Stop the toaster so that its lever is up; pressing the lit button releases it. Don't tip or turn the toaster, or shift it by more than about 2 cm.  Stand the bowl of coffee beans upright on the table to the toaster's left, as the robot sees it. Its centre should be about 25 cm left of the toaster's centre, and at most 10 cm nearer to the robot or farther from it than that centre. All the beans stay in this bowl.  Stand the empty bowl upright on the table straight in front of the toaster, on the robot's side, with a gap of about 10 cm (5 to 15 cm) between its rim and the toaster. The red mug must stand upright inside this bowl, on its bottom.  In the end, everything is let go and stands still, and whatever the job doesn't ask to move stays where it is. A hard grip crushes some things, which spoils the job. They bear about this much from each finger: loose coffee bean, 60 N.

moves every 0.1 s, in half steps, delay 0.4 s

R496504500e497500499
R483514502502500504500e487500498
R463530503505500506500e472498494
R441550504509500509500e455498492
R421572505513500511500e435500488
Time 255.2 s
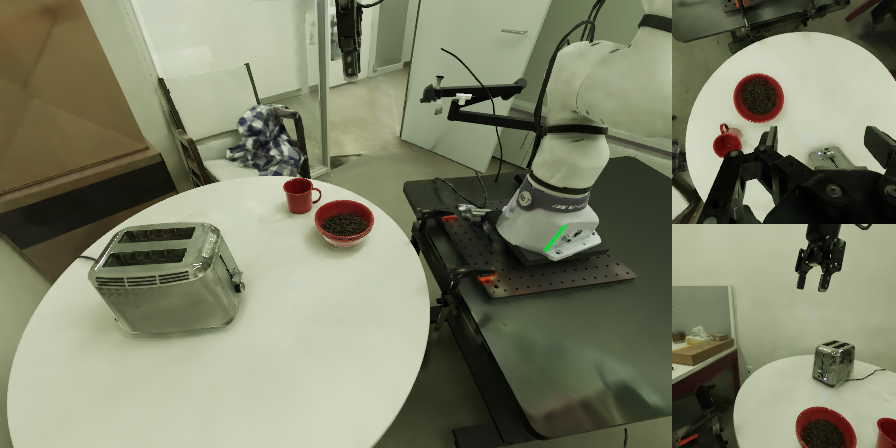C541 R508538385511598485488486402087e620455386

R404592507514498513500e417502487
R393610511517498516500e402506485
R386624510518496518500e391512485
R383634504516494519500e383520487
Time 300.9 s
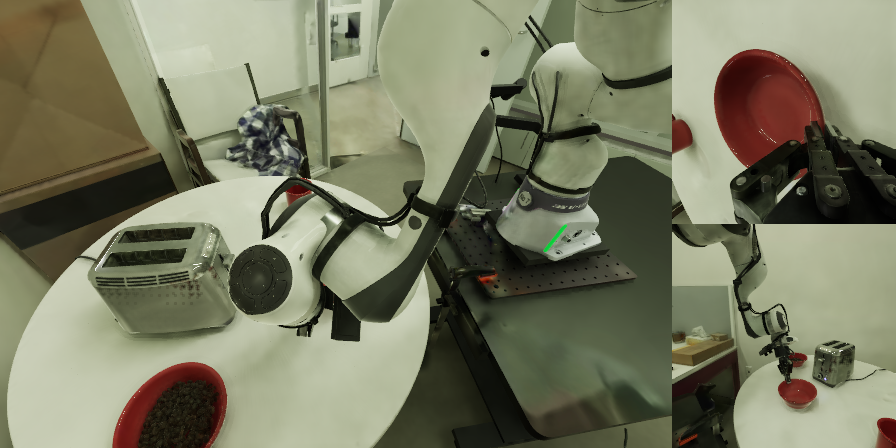C541 R490634340510587549492549413007e557491347

R490500498505498504527
R493494495504500503518
R494476485502500504508
R497458477
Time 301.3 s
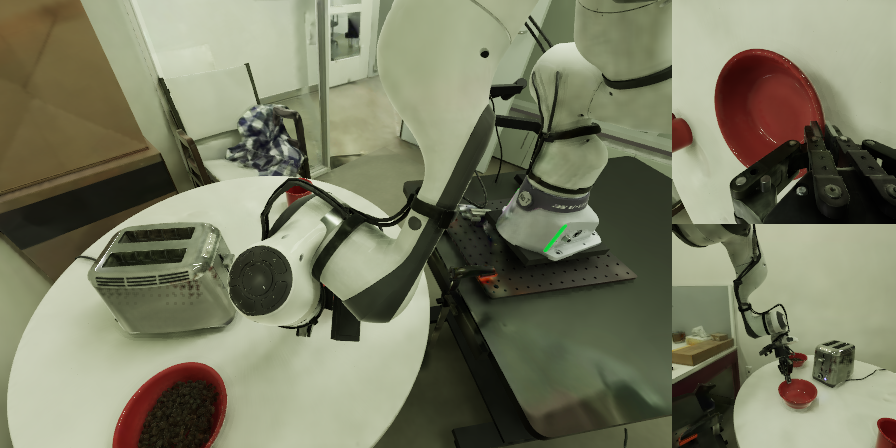C541 R489635340509587549493550414012e557491346

R500436478
R505418479
R510408484
R512408489
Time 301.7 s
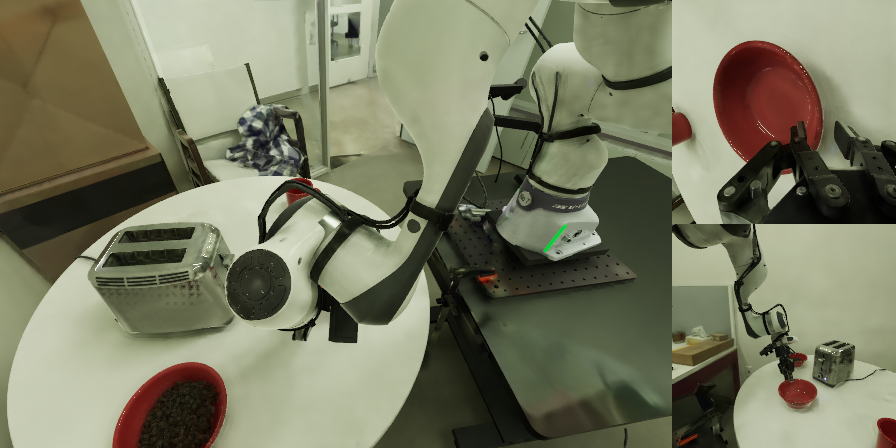C541 R487634339508587550494550414035e557492346

R517432493
R520458499
R523478501
R526490502
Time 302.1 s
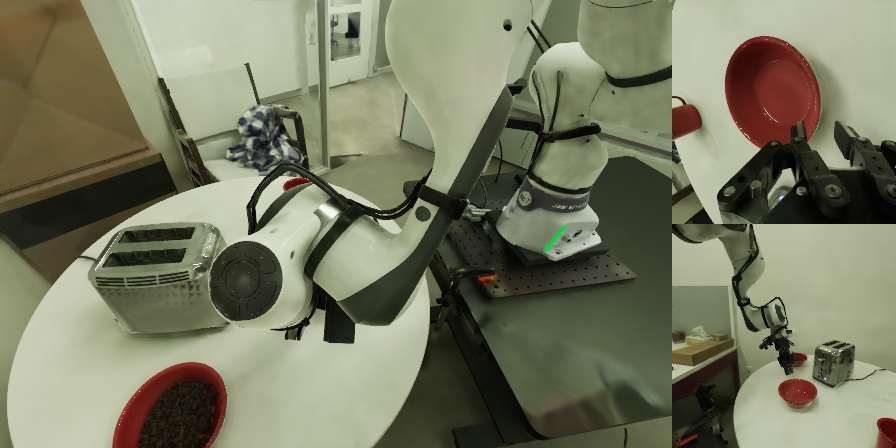C541 R485625336506586551493551414035e560489346

R526492502
R525492501
R522490500
R517490498
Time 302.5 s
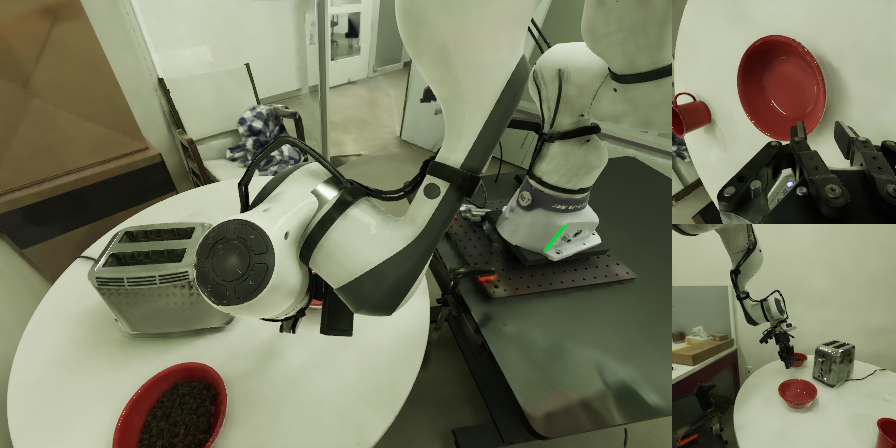C541 R484619335505586551492551415035e562486347

R511490499
R504494500
hold
hold
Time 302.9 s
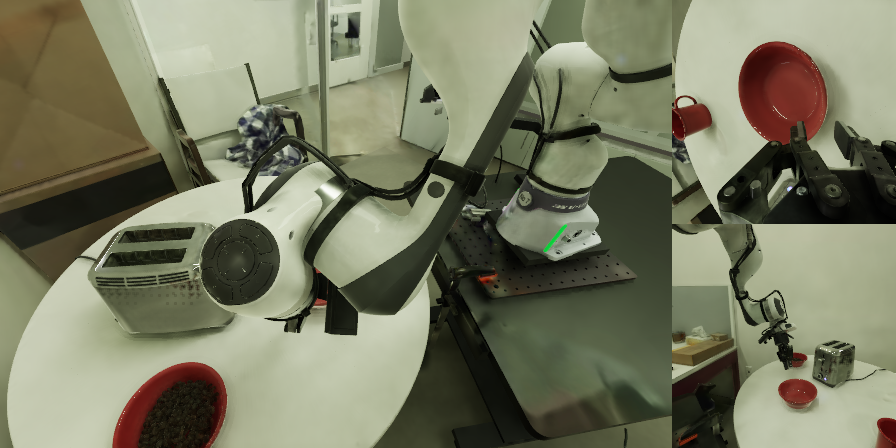C541 R486619335507586551493551414035e562485347

R497504499
R497504499
R497504499
R497504499
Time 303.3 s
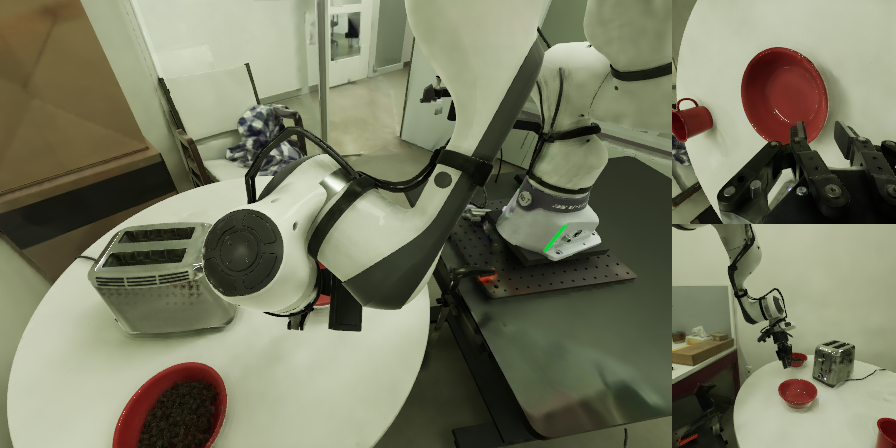C541 R488618335507586550493551414035e563483348

R497504499
R497504499
R497504499
R497504499
R491504509498504501500e493504504
R475502535493514499500e484504522
R453500579484526499500e473500548
R423496630474540502500e463498580
R401490678465550507500e458494610
R391482719460558514500e462490635
R396470750459564521500e475486648
R409460768460566527500e491482651
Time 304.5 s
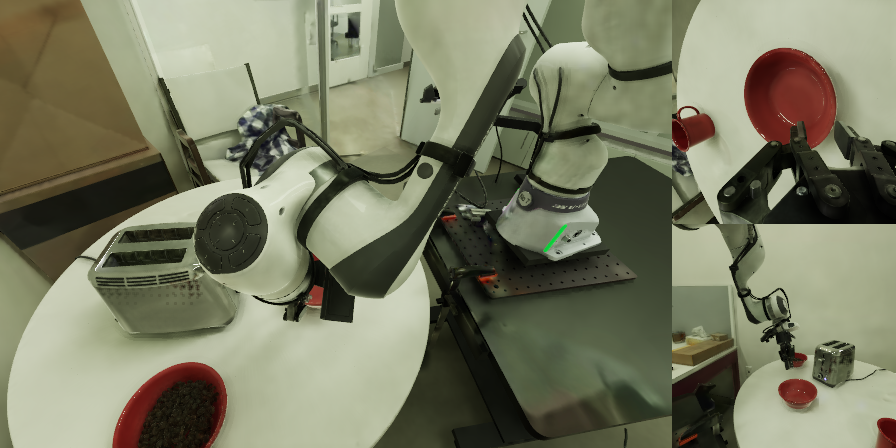C541 R486618341512588547487548413035e561483352

R427454772465566532500e506482646
R449452763470562534500e516482631
R469454735478554532500e524484611
R483460689485542528500e525486586
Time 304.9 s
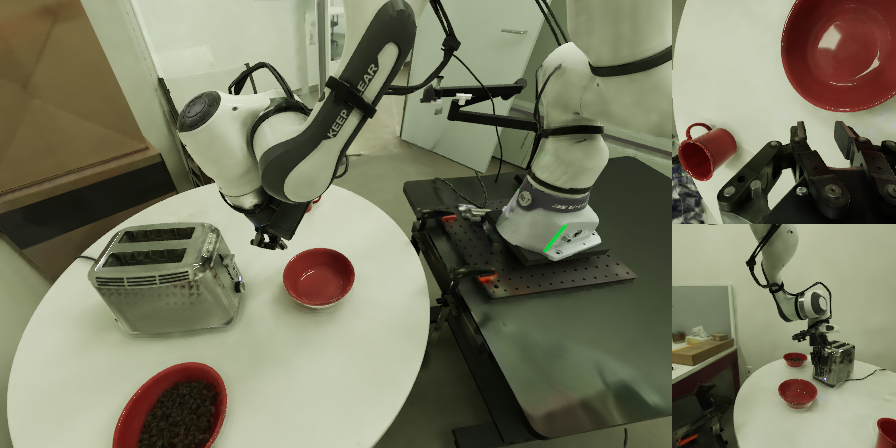C541 R472616376519595525457531415035e556483370

R488470624490528521500e521490557
R488480556494516514500e513492529
R486488512498506510500
R483492493499502507500
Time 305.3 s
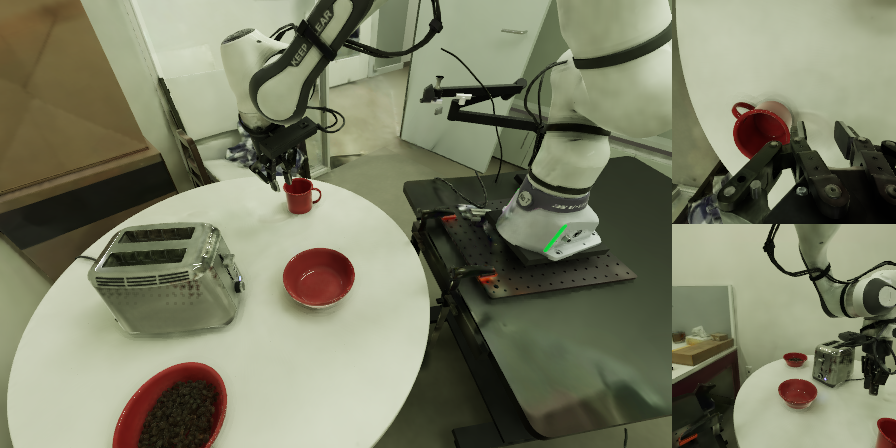C541 R465610419510599505428511431035e557481390

R486492494501502506500
R488492499501502506500
R489492506501502506500
R493494504
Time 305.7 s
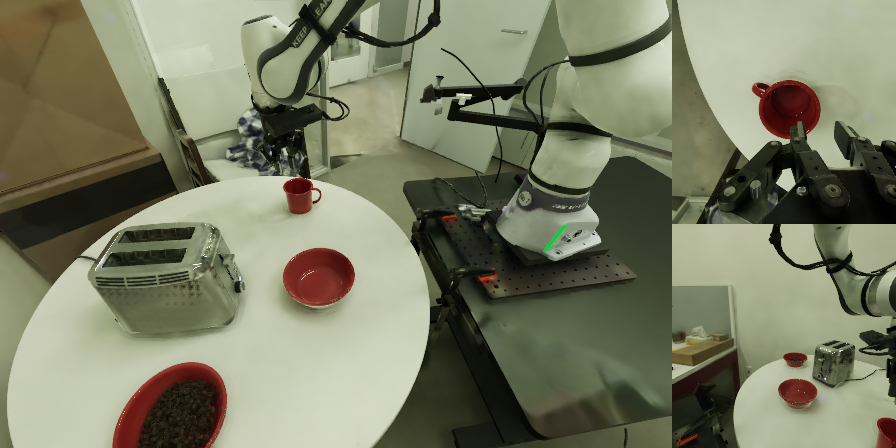C541 R466608430505600501422505438035e559480396

R497496504
hold
hold
R504500500
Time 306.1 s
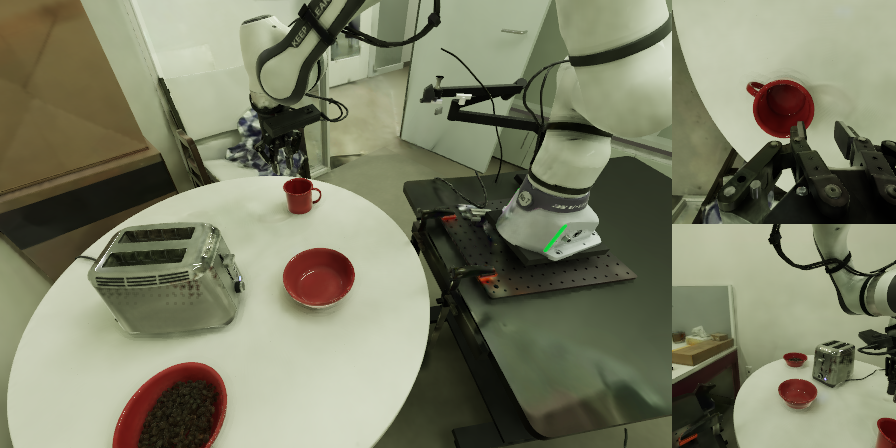C541 R464608429504600501422503437035e559480396

R504500498
R504500498
R504500498
hold
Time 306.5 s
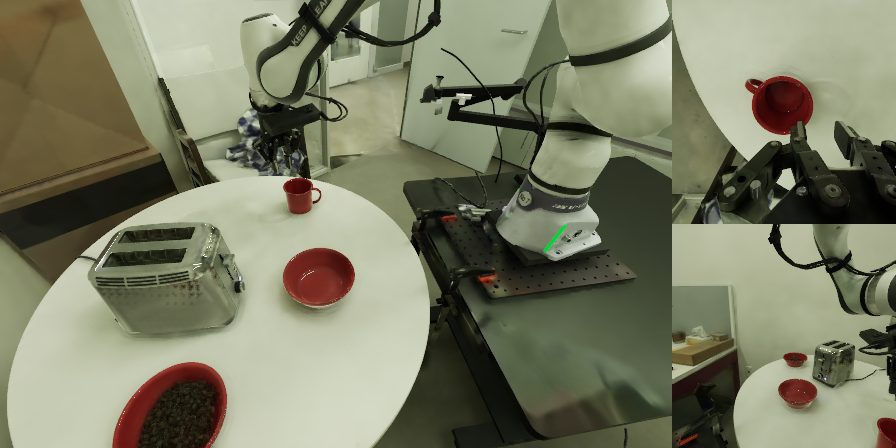C541 R463607430502600501422503438035e559480396

hold
hold
hold
hold
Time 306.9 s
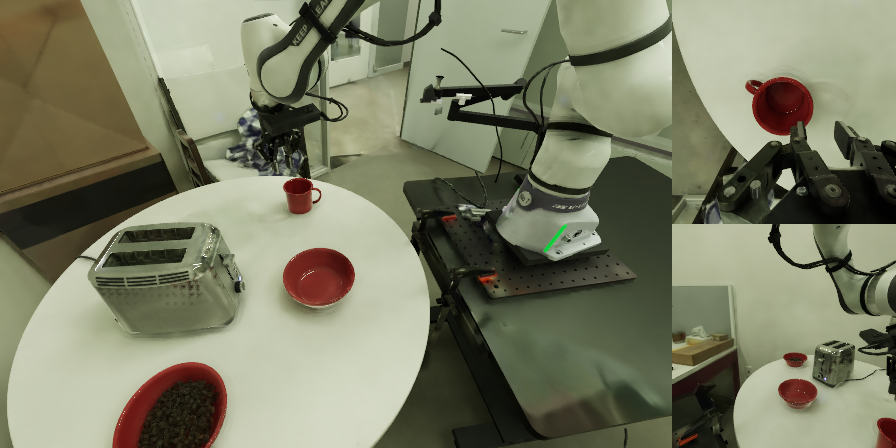C541 R464607430502600501422503438035e559480396

R500518500
R498536501
R499554503
R496568505
R494578505
R492580506
R489580506
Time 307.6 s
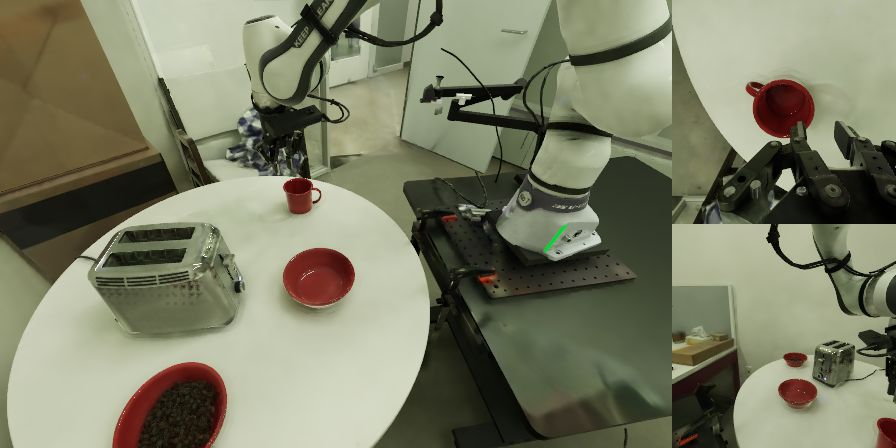C541 R465609429502600501422502438035e559480397

R488578506
R486576507
R483574507
R481556507500500500465
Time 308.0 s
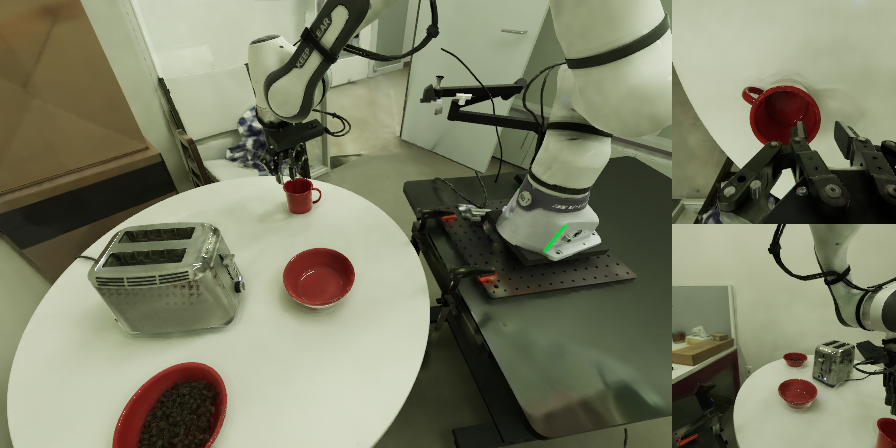C541 R466618430502600501422503438035e556484397

R479538507500500500465
R479522507500500500468
R480514506500500500479
R483512507500500500488
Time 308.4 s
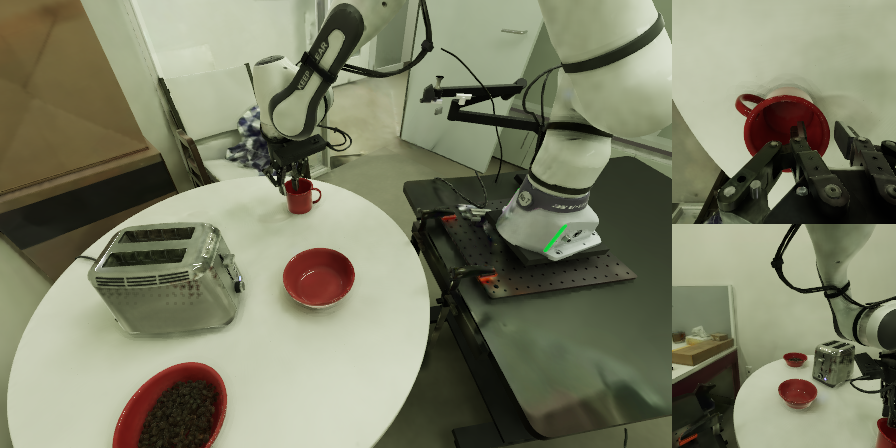C541 R467627430503600501422503438033e553488398

R485514506500500500495
R487512505500500500495
R491512505499500498495
R495512503
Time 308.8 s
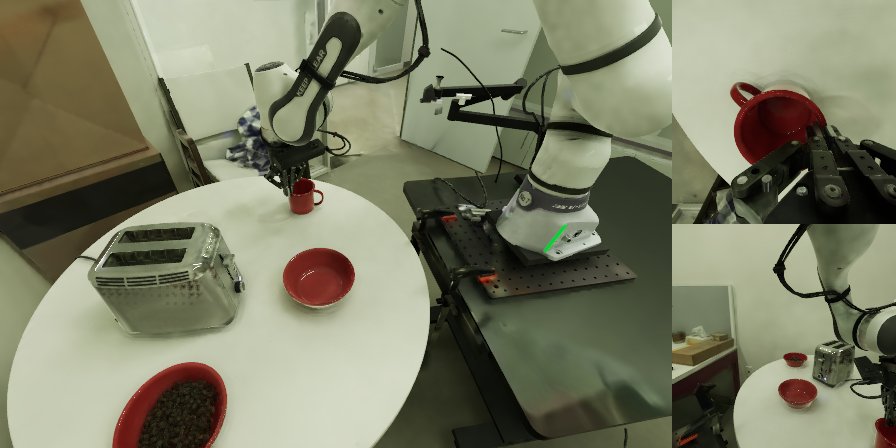C541 R466629430502600501421503438005e551490399

R499512503
R503512501
R506512499
R506494499
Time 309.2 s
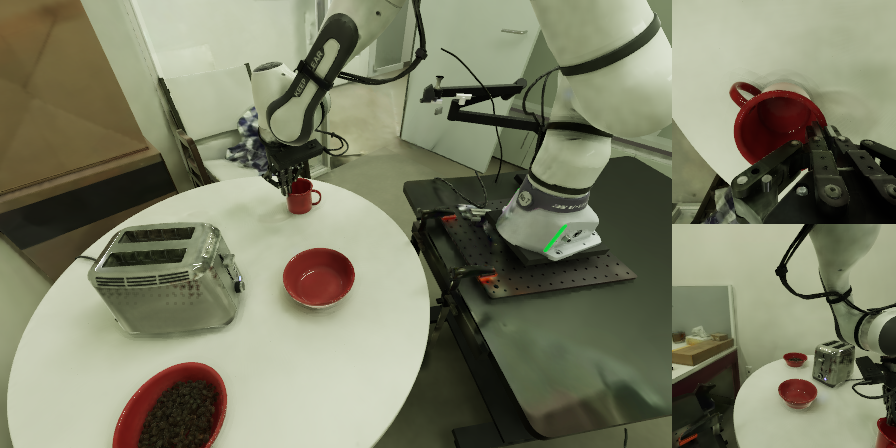C541 R464629430501600501421502438005e551491399

R509474500
R509452500
R508430498
R508412498
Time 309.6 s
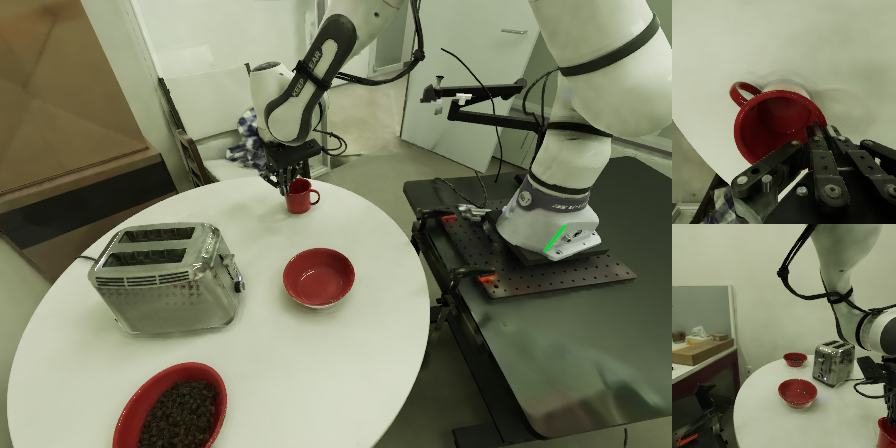C541 R463629431501600501421502439005e550491399

R512402498
R518416495
R521436496
R525456496
